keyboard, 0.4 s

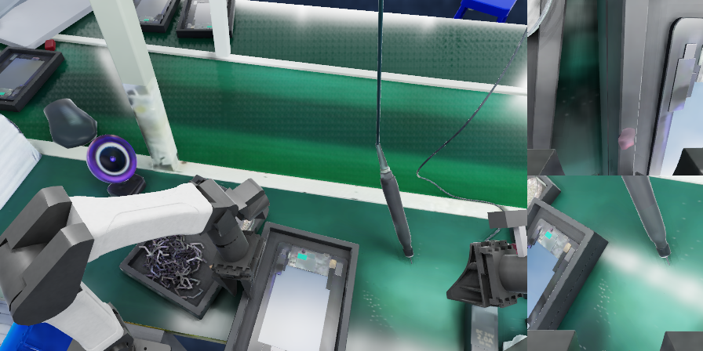R 345 625 205, -51 77 38, 86 42 29, 20. L -44 708 237, 27 95 -16, 92 -30 -24, 34. Camera 771, 0 80 60, 100 0 0

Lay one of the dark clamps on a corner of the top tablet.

L> a60 r15 w63 i6 e17 j5 x1
